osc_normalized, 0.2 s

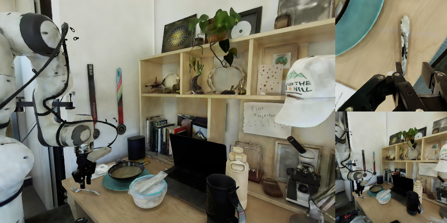R 274 270 50, -1 -1 -100, -82 -57 2, 35. Camera 85 -560 504, 65 75 -12, 75 -66 0

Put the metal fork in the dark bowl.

[0.002, 0.001, -0.072, 0.000, 0.000, 0.000, 0.21]
